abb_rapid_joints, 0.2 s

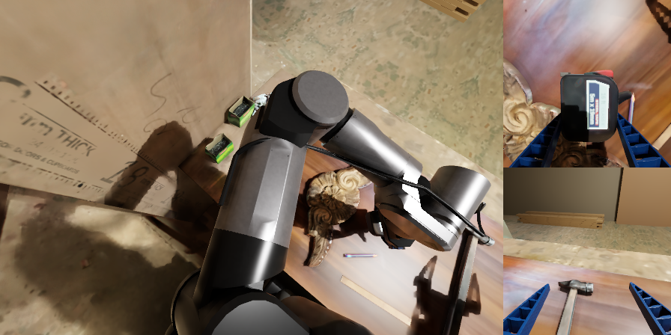R joints 6 -10 -31 -119 114 -53 42, 432 -322 168, 92 24 -30, 25 -97 0, 101. L joints -84 44 -77 -112 -105 -70 -133, 333 8 117, 14 -19 -97, -72 -69 3, 65. Camera 86 258 726, 23 18 -96, 64 -77 0
T_ROB_R: MoveAbsJ [6.4,-10.1,-31.0,-119.0,114.4,-52.9,41.7], vmax, fine, tool0;
T_ROB_R: g_MoveTo 101.0;
T_ROB_L: MoveAbsJ [-84.2,44.1,-77.2,-111.5,-105.5,-69.7,-132.8], vmax, fine, tool0;
T_ROB_L: g_MoveTo 65.2;

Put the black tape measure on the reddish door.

T_ROB_L: MoveAbsJ [-85.8,39.3,-77.0,-107.9,-105.1,-70.2,-132.7], vmax, fine, tool0;
T_ROB_L: g_MoveTo 24.6;
